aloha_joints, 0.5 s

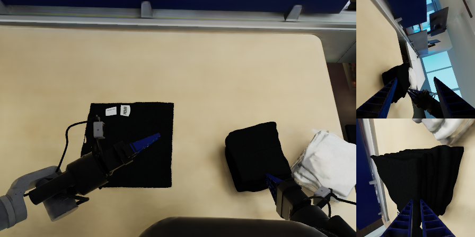R joints 29 -23 -2 -127 -46 39 -25, 311 -247 98, 76 20 -62, -59 -16 -79, 16. L joints -28 66 -66 -99 41 -37 7, 384 84 219, 58 -81 1, -23 -16 96, 71. Camera 137 14 889, 41 2 -91, 4 -100 0
[-0.484, 1.146, -1.144, -1.730, 0.707, -0.653, 0.130, 0.69, 0.508, -0.402, -0.038, -2.224, -0.794, 0.672, -0.442, 0.15]

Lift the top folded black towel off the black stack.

[-0.484, 1.146, -1.144, -1.730, 0.707, -0.653, 0.130, 0.69, 0.505, -0.403, -0.034, -2.211, -0.796, 0.662, -0.448, 0.00]
